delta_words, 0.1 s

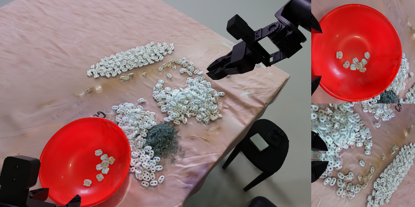R 178 620 507, -62 77 16, 27 2 96, 17. L -224 587 111, 11 87 49, 98 -1 -20, 70. Camera 722, -1 85 53, 100 1 0

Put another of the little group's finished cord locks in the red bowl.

R left 26 up 4 near 23 ccw 4 close 5 L right 0 tipaway 0 open 1
